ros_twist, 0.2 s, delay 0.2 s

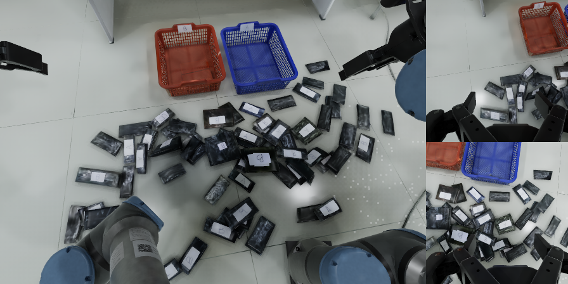R 430 -339 378, 34 8 -94, 32 -95 4, 87. L 369 368 442, 48 3 -87, 2 -100 -2, 88. Camera 75 1 753, 42 0 -91, 0 -100 1

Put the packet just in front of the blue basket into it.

right_twist: {linear: {x: 0.140, y: 0.023, z: -0.166}, angular: {x: 0.13, y: 0.15, z: 0.79}}
right_gripper: {position: 0.087}
left_twist: {linear: {x: 0.000, y: 0.000, z: 0.000}, angular: {x: 0.00, y: 0.00, z: 0.00}}
left_gripper: {position: 0.088}
